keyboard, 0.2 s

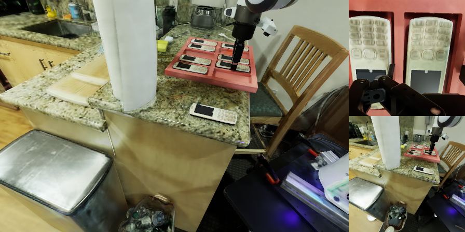R 263 308 677, 0 100 1, -29 1 -96, 88. Camera 335, 4 66 75, 100 -6 0

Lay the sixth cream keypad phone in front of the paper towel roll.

> x1
